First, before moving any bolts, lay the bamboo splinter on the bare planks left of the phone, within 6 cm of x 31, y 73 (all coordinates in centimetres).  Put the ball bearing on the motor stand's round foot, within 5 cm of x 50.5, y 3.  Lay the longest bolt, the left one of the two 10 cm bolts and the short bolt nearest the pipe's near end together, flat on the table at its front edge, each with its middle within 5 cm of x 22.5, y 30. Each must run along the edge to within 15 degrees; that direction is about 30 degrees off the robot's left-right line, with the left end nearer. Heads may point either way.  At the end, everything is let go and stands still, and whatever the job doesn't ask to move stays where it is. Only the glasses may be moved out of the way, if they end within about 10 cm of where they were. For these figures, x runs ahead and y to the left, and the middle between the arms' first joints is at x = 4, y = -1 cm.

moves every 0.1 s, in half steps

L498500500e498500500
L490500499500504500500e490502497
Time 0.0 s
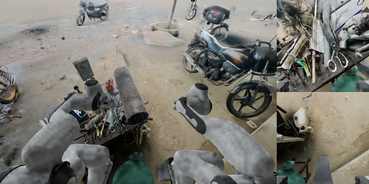C552 R582700353498600499600501491078e573614239 L426700361499600499599501490078e418615247

L480500495500510502500e480504493
L464500492500518502500e465508488
L451502489500528504500e449512483
L441506483500534504500e435518477
L437512477500540504500e420524472
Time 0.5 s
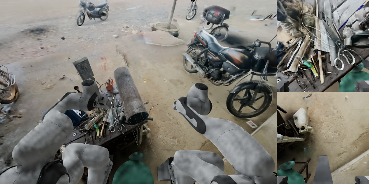C552 R582700353498600499600501491078e573614239 L418700362497600500597503478078e411615247

L436522469500546502500e410532467
L438534463498552500500e398542463
L444548459496558498500e388550464
L450562457496562498500e380558468
L462574458494566496500e373566477
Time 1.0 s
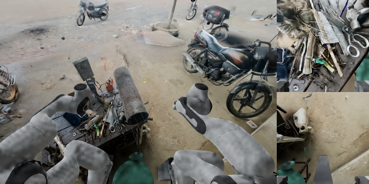C552 R582700353498600499600501491078e573614239 L404708359494600498585504448078e394620246

L476586457494570492500e369572483
L490598458491574490500e367580493
L504606458491578488500e368586501
L520612457491580486500e370592511
L536614456491582486500e377598516
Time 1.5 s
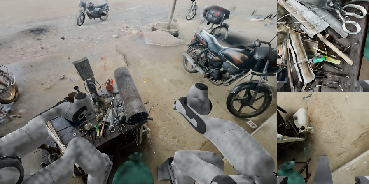C552 R582700353498600499600501491078e573614239 L399728353496600493553497415078e373631250

L550614453491580484500e383600524
L562610451493580484500e391602530
L569604450493578482500e401602531
L573596448493574482500e414600533
L575586450495568482500e424596534
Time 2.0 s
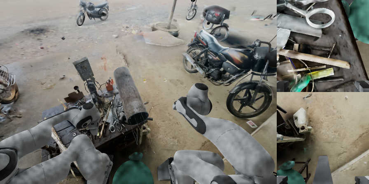C552 R582700353498600499600501491078e573614239 L409749345499599488507488401078e357644258

L572574452495562482500e434590532
L568562454497554484500e445582527
L558548461497546486500e455572522
L548536467499536490500e465562514
L535522478500526492500e474550507
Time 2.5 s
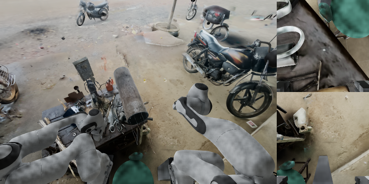C552 R582700353498600499600501491078e573614239 L419760337503599484477486404078e349653264

L523512489502516496500e482538499
L514504495502510496500
L510502497502508498500
L508500498502506498500
L508500498
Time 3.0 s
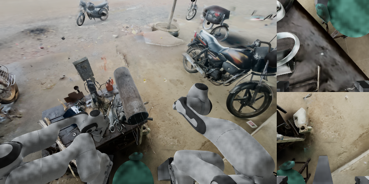C552 R582700353498600499600501491078e573614239 L420761337503599484473486405078e348655265

L508500498
L508500498
L504500498
hold
hold
